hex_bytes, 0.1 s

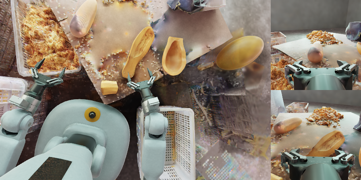R 110 720 134, -22 44 87, 97 -1 25, 102. L -293 717 160, 38 26 89, 92 -1 -38, 102. Camera 1162, 14 99 4, 99 -14 0

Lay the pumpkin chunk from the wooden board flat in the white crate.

82880488E8A678B7A8000800800800800800800000
